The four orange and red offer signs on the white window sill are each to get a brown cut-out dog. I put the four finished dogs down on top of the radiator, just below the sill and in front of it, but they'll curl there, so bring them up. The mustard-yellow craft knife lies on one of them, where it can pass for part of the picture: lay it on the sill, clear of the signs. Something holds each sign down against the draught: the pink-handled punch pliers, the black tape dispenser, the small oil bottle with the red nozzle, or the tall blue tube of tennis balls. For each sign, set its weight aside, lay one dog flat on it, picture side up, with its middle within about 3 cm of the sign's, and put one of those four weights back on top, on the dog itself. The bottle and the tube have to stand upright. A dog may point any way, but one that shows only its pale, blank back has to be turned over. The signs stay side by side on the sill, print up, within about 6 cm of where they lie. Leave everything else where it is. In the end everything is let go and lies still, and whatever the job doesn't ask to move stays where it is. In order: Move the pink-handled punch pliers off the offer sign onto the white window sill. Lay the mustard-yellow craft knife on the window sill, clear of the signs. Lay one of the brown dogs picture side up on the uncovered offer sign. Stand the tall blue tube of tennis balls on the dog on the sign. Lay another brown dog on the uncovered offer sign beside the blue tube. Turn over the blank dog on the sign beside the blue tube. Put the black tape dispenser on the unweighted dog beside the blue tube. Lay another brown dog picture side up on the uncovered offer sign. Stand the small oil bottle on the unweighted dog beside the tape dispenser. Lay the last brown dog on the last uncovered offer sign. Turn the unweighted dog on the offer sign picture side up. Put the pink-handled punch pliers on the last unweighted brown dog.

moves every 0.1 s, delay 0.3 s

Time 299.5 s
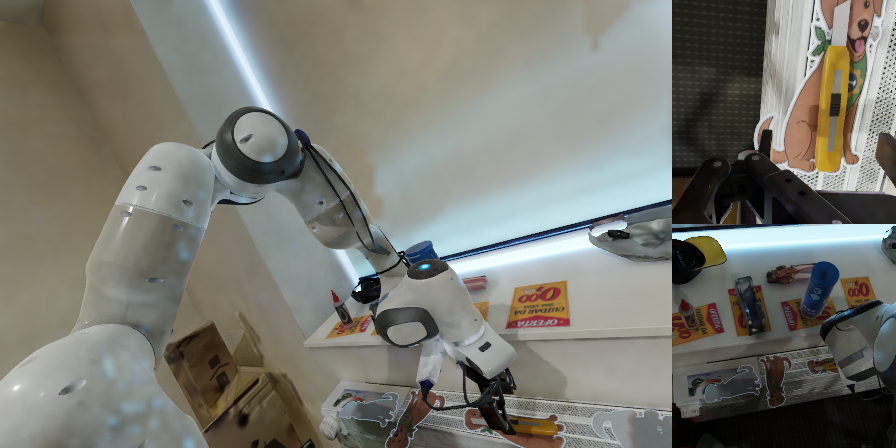C502 R531627380508599511559486580060e477467361

R514538509
R512534506
R510529504
R509522504
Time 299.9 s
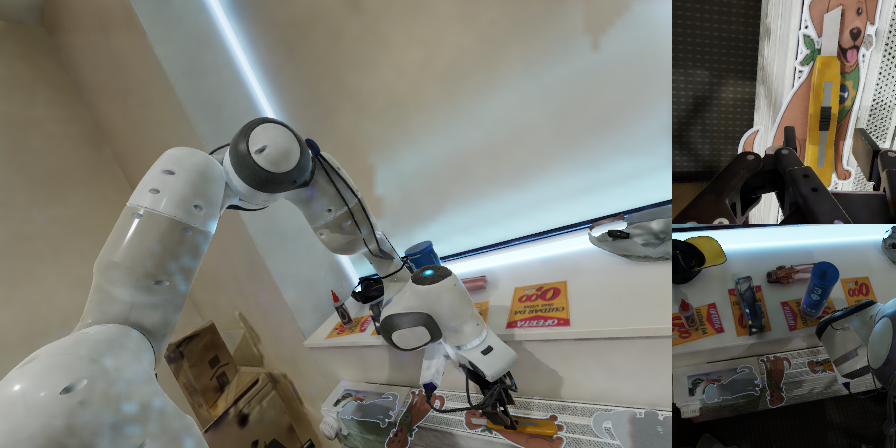C502 R532632383507599512558486580046e479471362

R508517503
R507513503
R506512503
R506511503
